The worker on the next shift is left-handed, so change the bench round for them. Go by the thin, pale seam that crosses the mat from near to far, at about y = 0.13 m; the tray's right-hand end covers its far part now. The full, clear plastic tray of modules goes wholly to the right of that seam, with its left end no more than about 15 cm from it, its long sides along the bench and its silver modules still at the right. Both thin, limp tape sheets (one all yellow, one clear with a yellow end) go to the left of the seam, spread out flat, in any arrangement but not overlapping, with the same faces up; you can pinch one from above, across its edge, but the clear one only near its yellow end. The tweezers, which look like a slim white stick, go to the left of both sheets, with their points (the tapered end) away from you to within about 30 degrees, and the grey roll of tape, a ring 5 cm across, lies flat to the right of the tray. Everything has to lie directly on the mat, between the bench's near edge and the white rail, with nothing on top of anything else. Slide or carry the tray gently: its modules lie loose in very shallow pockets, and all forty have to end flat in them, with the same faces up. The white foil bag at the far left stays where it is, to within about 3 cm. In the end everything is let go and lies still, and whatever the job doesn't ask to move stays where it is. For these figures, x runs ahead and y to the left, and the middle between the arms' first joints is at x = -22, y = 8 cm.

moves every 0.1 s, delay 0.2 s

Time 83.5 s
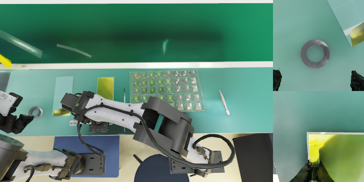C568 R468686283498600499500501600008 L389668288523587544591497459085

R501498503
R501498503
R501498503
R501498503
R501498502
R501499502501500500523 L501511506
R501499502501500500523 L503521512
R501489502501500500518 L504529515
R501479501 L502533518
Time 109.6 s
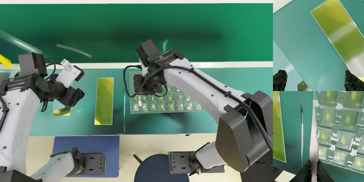C568 R502666309466594503594534506009 L438657310527589538583499445071

R444505494497504508492 L468490496503503497500
R445506493496503508492 L468489496504503496500
R445506492496503508492 L469490497504503496500
R445506492497503508492 L469490496504502496500
R445507490497503507492 L469489496504502496500
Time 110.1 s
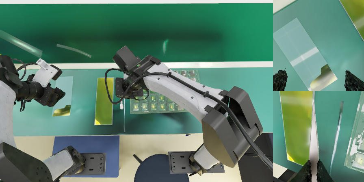C568 R484667306461592503592539504009 L419656309524589538586498450071

R445506490497503507492 L469489497504502497500
R445507491497503507492 L469489497504501497500
R447507492497503507492 L470489497504501496500
R448508492498503506492 L470490497504501496500
R447508492498503506492 L469490498504500496500
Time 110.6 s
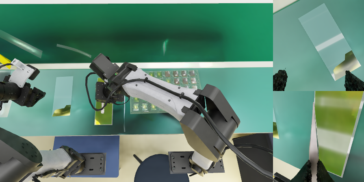C568 R465668301455589502589545503009 L401655308521589540589499455071

R447509491498502506492 L470490498504500496500
R447509491498502505492 L470489498504500496500
R448510492498503505492 L470489497504499496500
R449510492499503505492 L470489497504499495500
R450511492499503504492 L470490497504499495500
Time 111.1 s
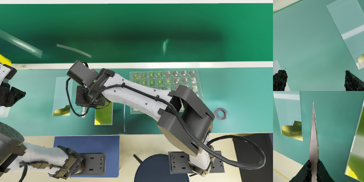C568 R446668297449586501586551502009 L382654307518589541592500460071

R450512492499503504492 L470490498504499495500
R449513492499503504492 L471490498503499495500
R451514490499503504492 L472490498503498495500
R451515490499503503492 L473490497503498495500
R451515489499503503492 L475491496503498494500
